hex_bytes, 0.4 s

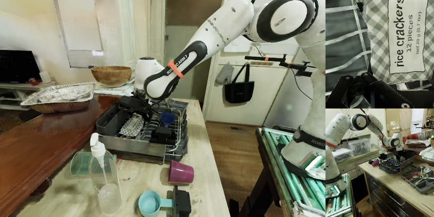R -127 389 608, -18 98 7, -94 -20 29, 74. Camera 458, 1 44 90, 100 -3 0

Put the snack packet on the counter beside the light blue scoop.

8027F97F98008008009AD
